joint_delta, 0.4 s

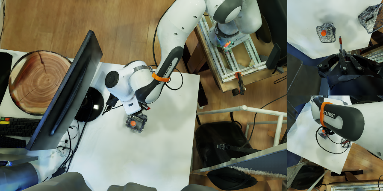R joints -2 27 22 -105 14 120 -123, 538 257 222, -29 30 -91, -72 -69 0, 11. Camera 602 420 1529, -6 -17 -98, -94 33 0

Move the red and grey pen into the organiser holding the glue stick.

R525612506676496406523489
